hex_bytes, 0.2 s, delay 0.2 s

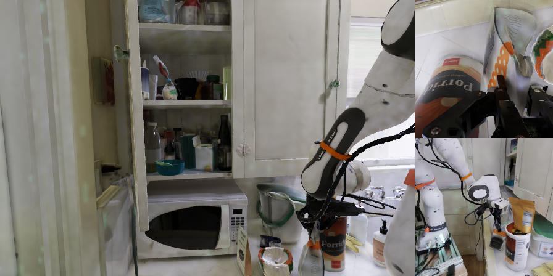R 375 408 725, 3 98 19, -99 0 13, 20. Camera 576, 0 8 100, 100 1 0

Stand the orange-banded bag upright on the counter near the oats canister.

81380684C8127ED7FFFFF
